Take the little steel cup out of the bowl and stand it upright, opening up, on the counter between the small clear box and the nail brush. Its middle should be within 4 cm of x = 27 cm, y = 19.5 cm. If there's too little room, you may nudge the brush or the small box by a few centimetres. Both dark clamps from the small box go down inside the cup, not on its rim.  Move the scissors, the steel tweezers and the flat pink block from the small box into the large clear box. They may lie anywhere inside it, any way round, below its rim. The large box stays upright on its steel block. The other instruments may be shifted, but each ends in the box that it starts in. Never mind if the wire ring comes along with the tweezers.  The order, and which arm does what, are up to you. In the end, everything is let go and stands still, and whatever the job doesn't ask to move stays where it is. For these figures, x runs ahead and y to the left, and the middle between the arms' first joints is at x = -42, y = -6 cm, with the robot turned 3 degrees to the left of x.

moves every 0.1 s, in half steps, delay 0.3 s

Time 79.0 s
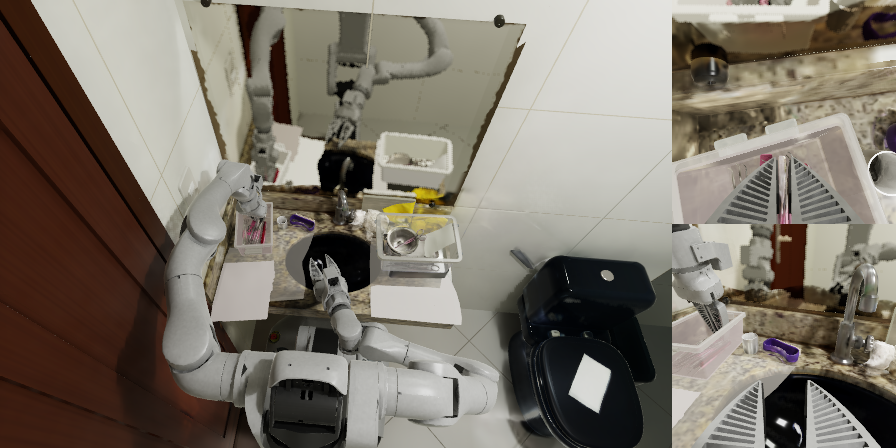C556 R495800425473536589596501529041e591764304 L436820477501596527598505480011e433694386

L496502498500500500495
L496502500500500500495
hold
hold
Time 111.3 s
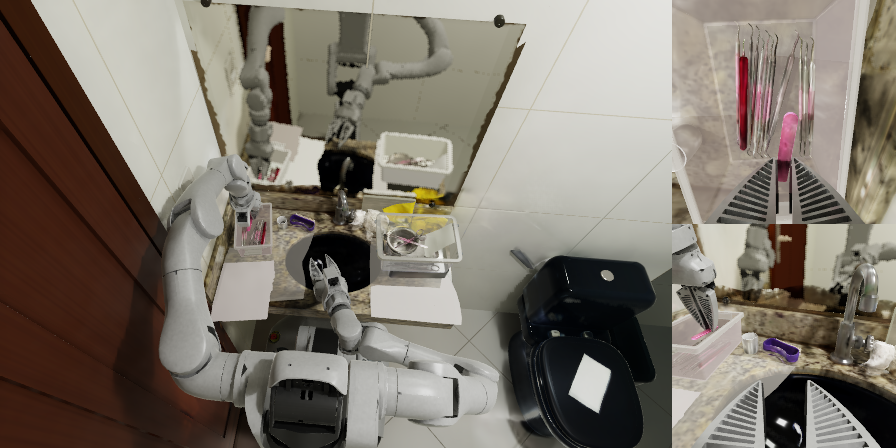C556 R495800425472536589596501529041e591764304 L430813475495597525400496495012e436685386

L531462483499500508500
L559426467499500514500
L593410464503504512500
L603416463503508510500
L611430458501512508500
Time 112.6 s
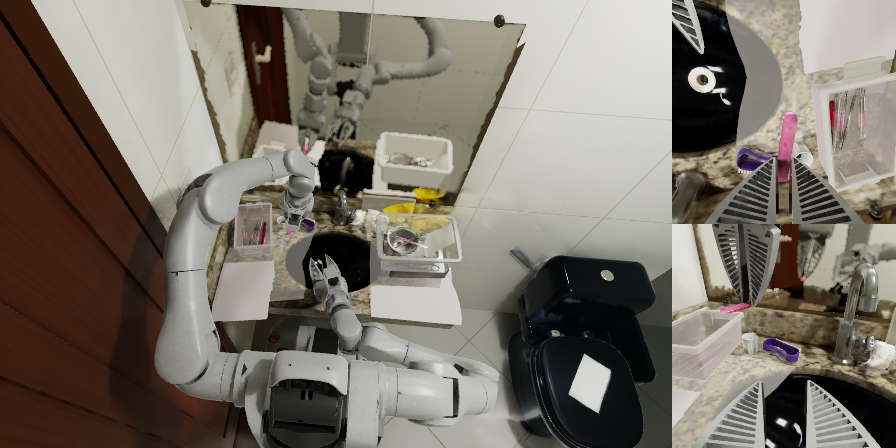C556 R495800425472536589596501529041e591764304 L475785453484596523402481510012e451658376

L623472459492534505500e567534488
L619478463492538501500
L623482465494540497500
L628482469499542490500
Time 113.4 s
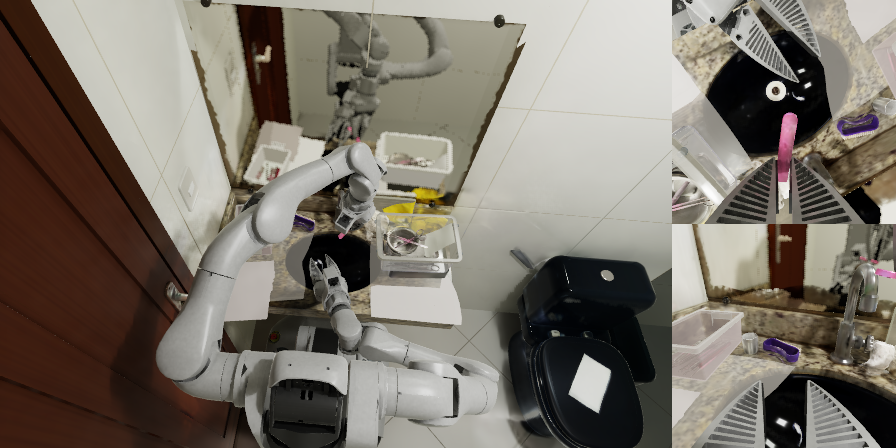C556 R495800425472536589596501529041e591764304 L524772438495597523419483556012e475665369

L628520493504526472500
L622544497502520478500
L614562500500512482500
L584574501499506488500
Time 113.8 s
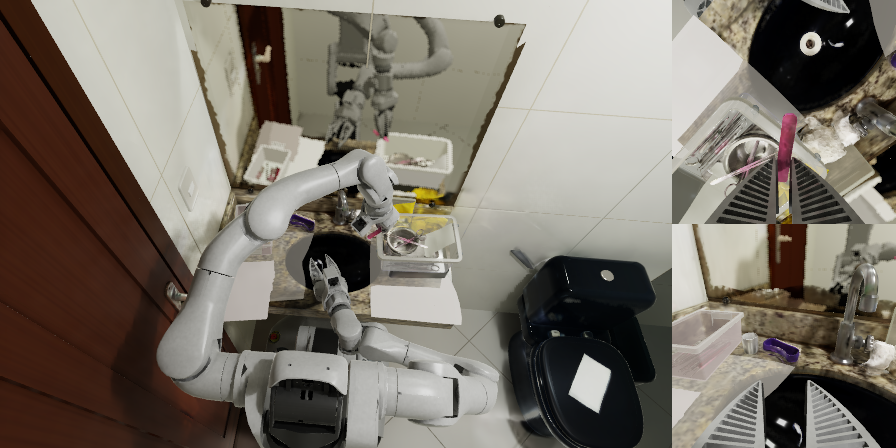C556 R495800425472536589596501529041e591764304 L550771436519595526434493575012e474664370

L558576501497504494500
L532566501
L519562492
L510538495
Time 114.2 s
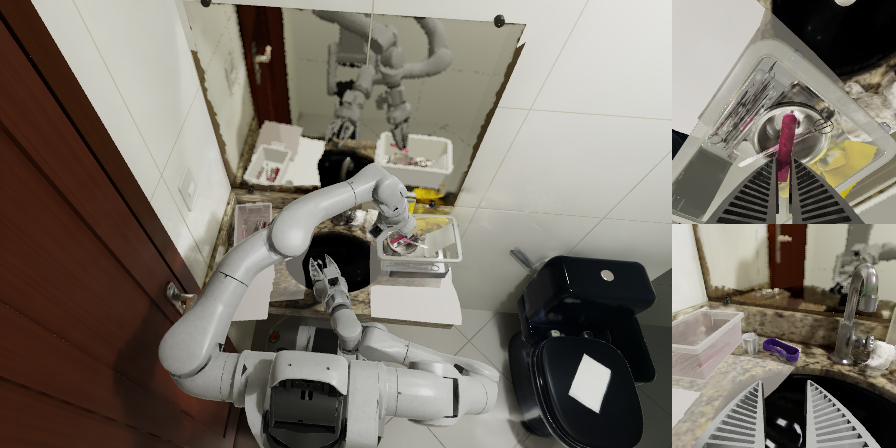C556 R495800425472536589596501529041e591764304 L568782438531592525440498580012e484675367

L508516497
L506500501498500498509
L504502498498500500509
L502502498498500502507
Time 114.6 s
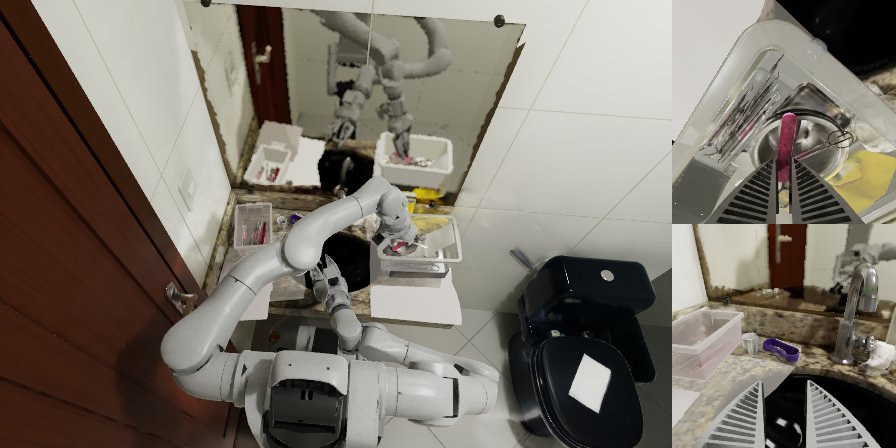C556 R495800425472536589596501529041e591764304 L571791438532591525440499580012e489683364

hold
hold
hold
hold
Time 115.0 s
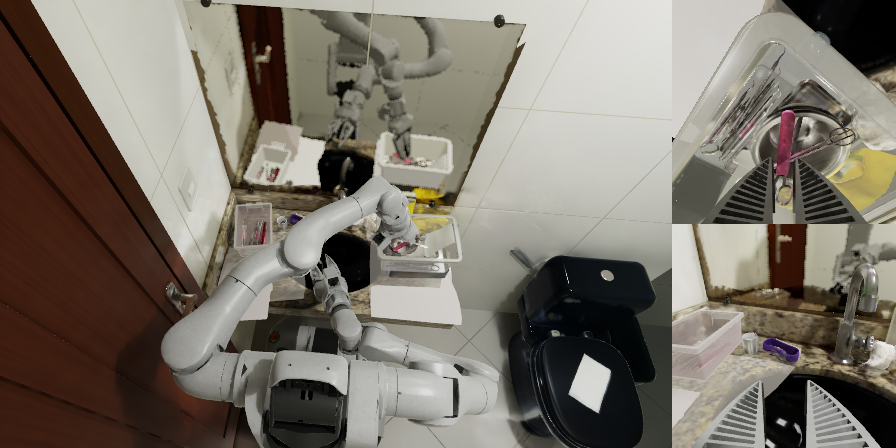C556 R495800425472536589596501529041e591764304 L571791438533591525440500580020e489684365

hold
hold
hold
hold
L487464491500500500500
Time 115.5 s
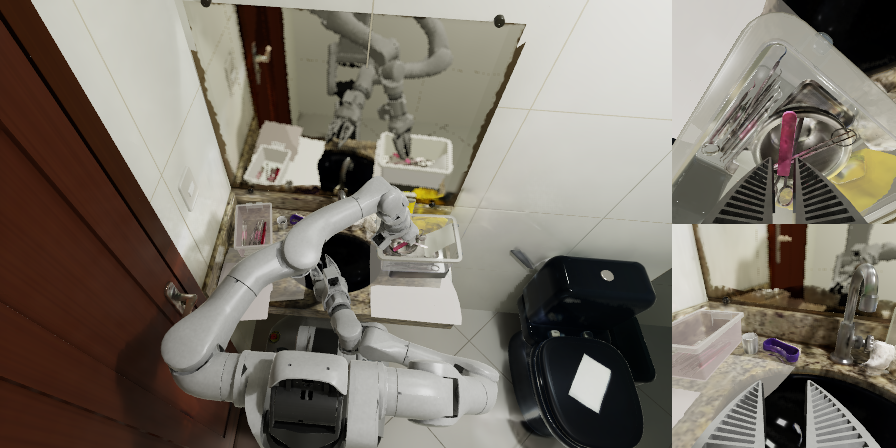C556 R495800425472536589596501529041e591764304 L571791437533591525441500580020e488683365

L474428482
L461394489502500500515
L461384489502500500515
L465378487502500500523
L465376487502500500517
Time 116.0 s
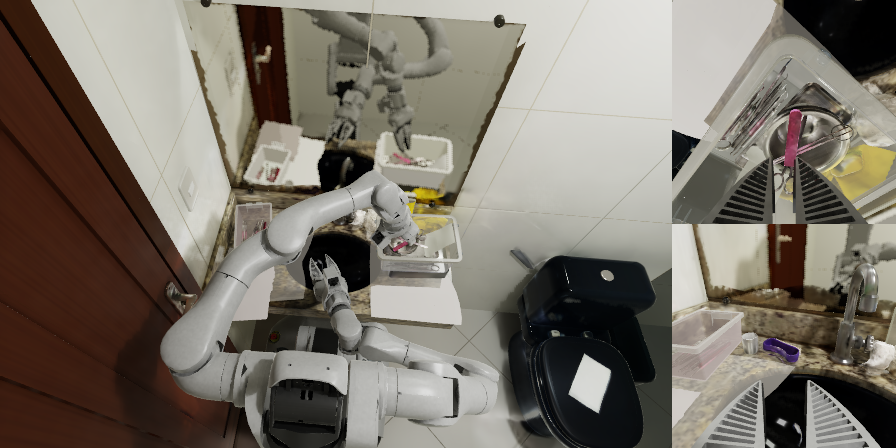C556 R495800425472536589596501529041e591764304 L569783434533591524441500581023e479677371

L478422496502500500509
L490470503e495478492
L498496500
L502494500
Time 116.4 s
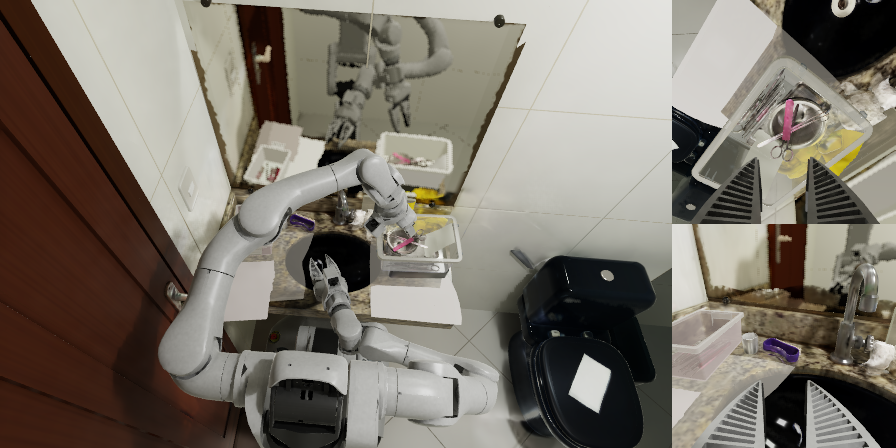C556 R495800425472536589596501529041e591764304 L563761430533591524441500581048e467665374

L502496500
hold
hold
hold
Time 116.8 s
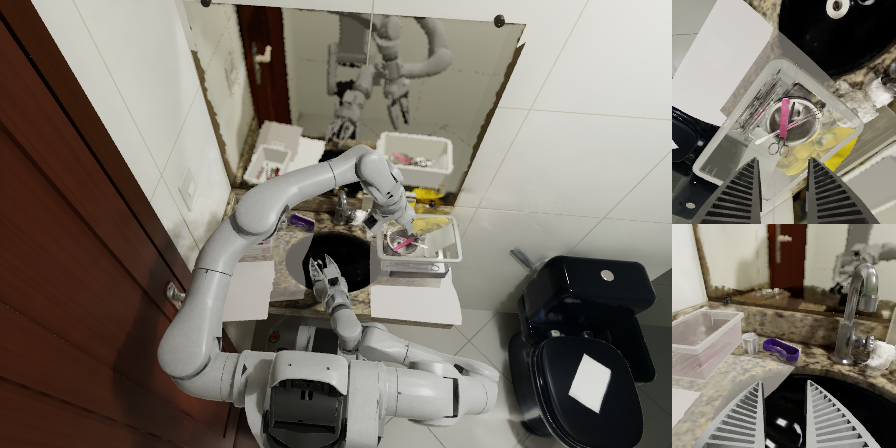C556 R495800425472536589596501529041e591764304 L562759430533591525441499581049e466662373

hold
hold
hold
hold
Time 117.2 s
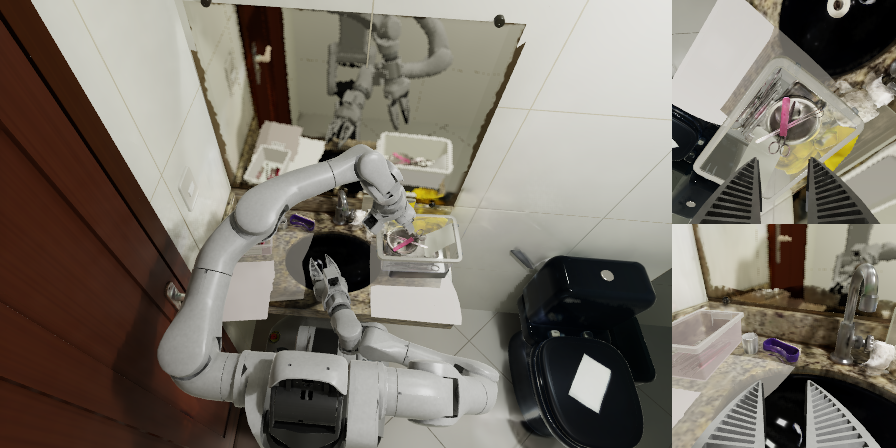C556 R495800425472536589596501529041e591764304 L562759431533591525441500581049e466662373

hold
hold
hold
hold
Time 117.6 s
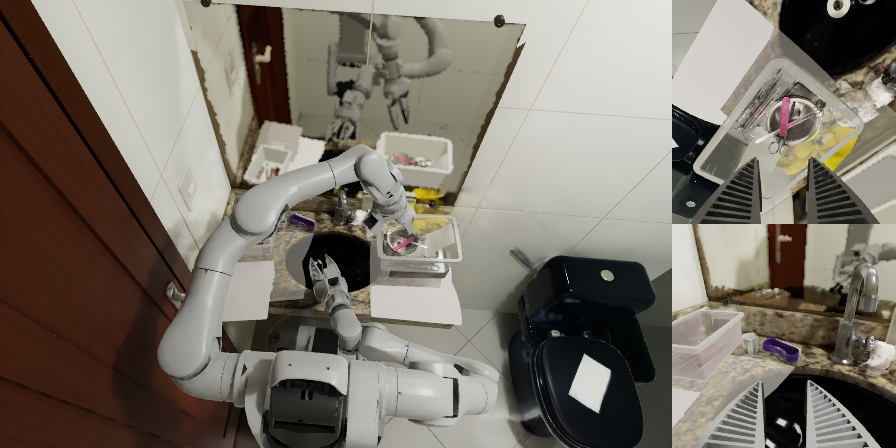C556 R495800425472536589596501529041e591764304 L562759431533591525441500581049e466662373

hold
hold
hold
hold
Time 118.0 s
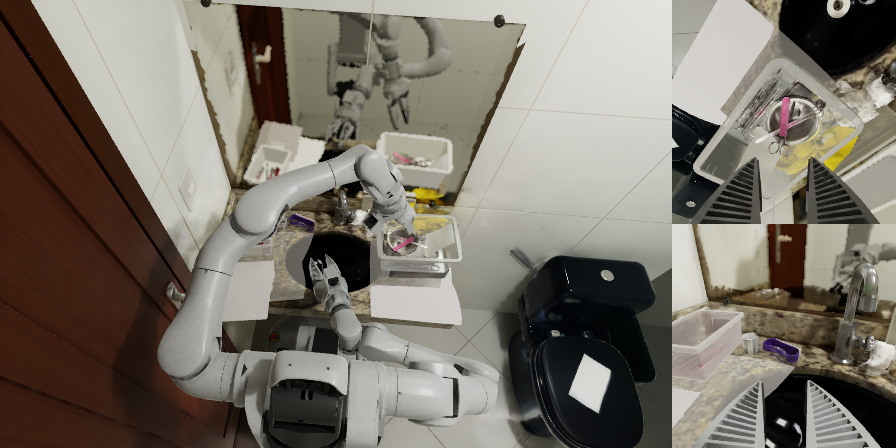C556 R495800425472536589596501529041e591764304 L562759431533591525441500581049e466662373

done
